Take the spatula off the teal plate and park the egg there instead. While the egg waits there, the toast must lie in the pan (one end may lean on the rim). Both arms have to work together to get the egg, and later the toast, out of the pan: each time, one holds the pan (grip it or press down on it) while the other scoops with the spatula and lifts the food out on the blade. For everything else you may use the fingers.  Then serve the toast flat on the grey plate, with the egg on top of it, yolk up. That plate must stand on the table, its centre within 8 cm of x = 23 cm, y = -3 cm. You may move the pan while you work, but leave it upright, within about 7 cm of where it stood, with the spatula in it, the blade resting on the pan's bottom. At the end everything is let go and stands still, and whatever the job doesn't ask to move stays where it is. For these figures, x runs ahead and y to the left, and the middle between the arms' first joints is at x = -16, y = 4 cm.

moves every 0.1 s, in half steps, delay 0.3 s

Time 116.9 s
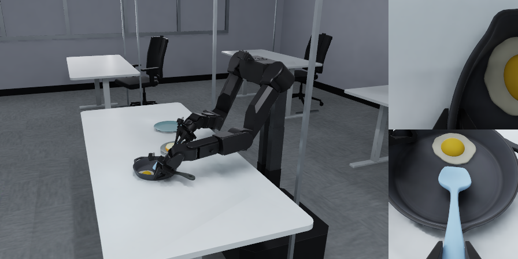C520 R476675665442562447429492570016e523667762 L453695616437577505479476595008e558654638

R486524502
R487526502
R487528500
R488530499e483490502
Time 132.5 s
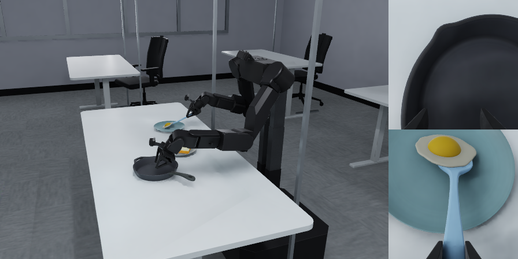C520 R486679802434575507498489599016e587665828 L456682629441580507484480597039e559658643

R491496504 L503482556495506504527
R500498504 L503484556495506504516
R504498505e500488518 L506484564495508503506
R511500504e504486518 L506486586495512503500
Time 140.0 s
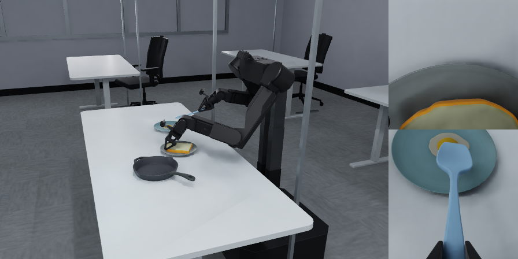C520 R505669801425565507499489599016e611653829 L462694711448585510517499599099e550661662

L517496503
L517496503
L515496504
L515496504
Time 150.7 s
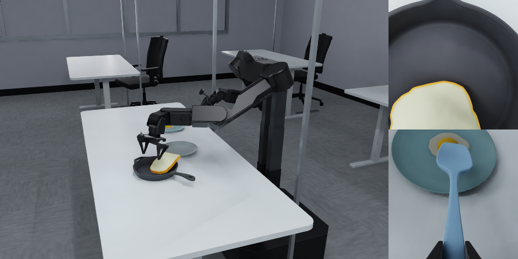C520 R505669801425565507499489599016e611653829 L446676640480596482424496564099e529628648

L477498507510524522500e524546508
L480496501509524523500e525548510
L486496493507522523500e527550514
L492500488507520523500e529550515
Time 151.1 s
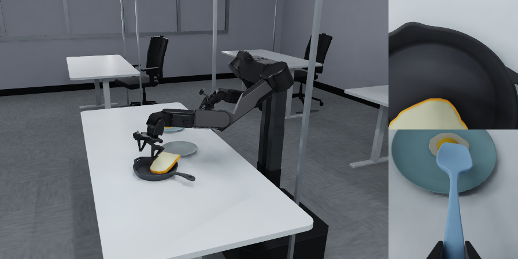C520 R505669801425565507499489599016e611653829 L440674639466593490438485577099e533635648

L498502483505518524500e529550519
L507506477502516523500e530550521
L516512473503514521500e529548524
L524516471502512517500e530546526
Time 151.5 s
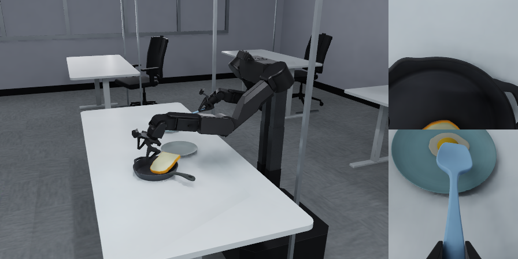C520 R505669801425565507499489599016e611653829 L438672633450586496455478586099e538643649

L530520470501508515500e528542526
L533524471500508513500e528540526
L537530476501506511500e526536525
L538532477502504508500e524532526
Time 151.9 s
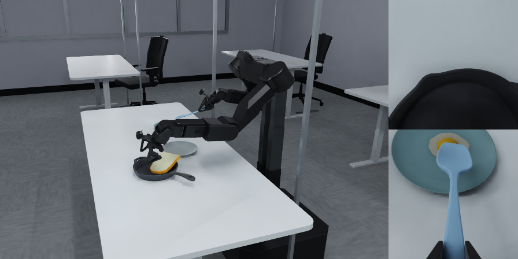C520 R505669801425565507499489599016e611653829 L442673624439579499467476591099e543650652

L537532485501504506500e521528525
L531528492503504505500e515522522
L523524498e511518519
L513518505501500502500e508512516
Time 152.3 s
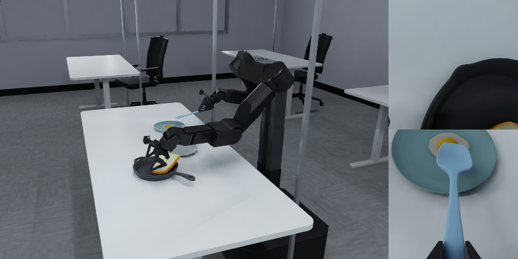C520 R505669801425565507499489599016e611653829 L449677617434575500473477593099e548656654

L505514511e504508513
L502512517
L500512518
L501512515
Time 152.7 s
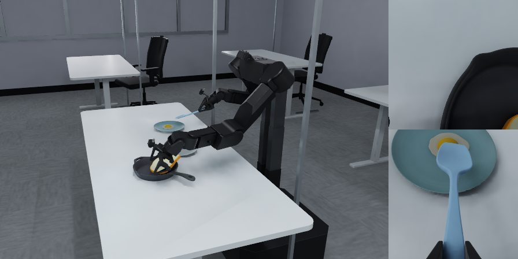C520 R505669801425565507499489599016e611653829 L452678614433574499474478594099e549658656

L501512515
L501512515
L502512513
L501506506
hold
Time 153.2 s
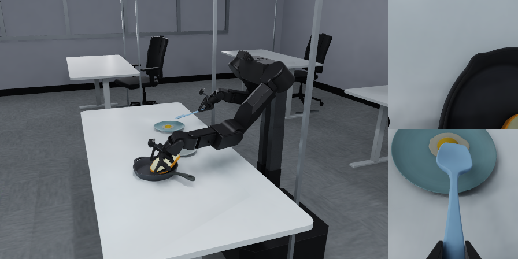C520 R505669801425565507499489599016e611653829 L452679615433574500474477594099e549658656

hold
hold
R502500490500498500490 L502504499501500502460
R502500481500496500490 L503508496501502502460
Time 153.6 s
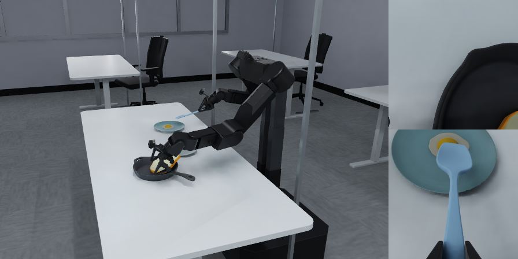C520 R505669801425565507499489599016e611653829 L452680616433574500474477594099e550658657

R504502458500488500490 L505518493502500499464
R505500436498482501490 L510526489501500497484
R502498421496478502490 L511534490
R500496418497476504490 L515544489504500494500
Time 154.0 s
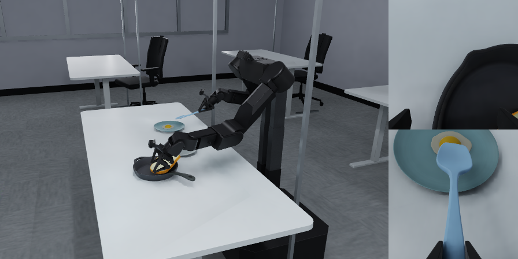C520 R506670798425566505496487599016e610654828 L452680616432573500475477594052e550659657

R500496445499484503490 L514540491504500494500
R500496445496484502490 L510552502505502493500
R498496432497480504490 L511566508507502492500
R497494442497484504490e484524476 L511568510508504489500
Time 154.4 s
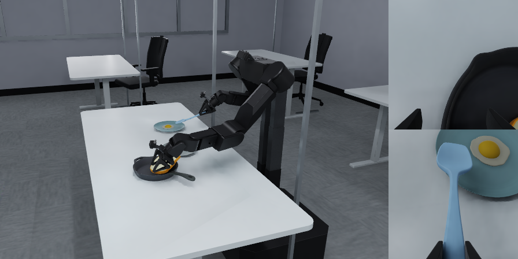C520 R507671785425566494481488597016e608657826 L452680614430571498475478594049e551659656

R497496444496486502490 L512574512507504488479e516504479
R496498436498484501490 L510574511506502488479e516502479
R495498443496484502490 L512570512506504488488
R493498444497484504490 L512570516506504488500
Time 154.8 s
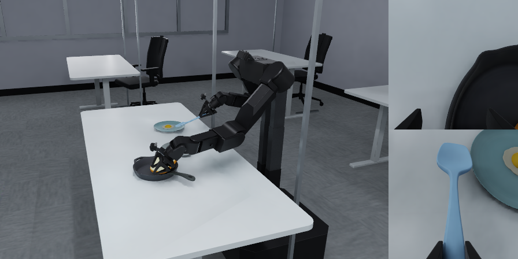C520 R507671775426566486471488595016e604661824 L452684613429570498474476594040e552660655

R497504433500482500490 L511566513506504490500
R493502444498486501490 L512560512506504488500
R490500443496486502490 L515558508506502488500
R493506435500480500490 L511552510506504488500
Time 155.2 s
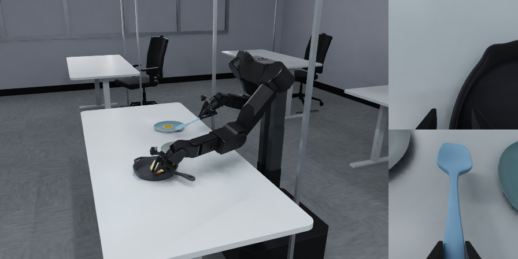C520 R506670763428565476459487590016e600665820 L452688614429570498475476594027e553660654

R492506442498484501490 L513552509506504488500
R488502443498486501490 L512546507506502488500
R490506434500482500490 L512540506505502491500
R489502439498484501490 L511538508505504491500
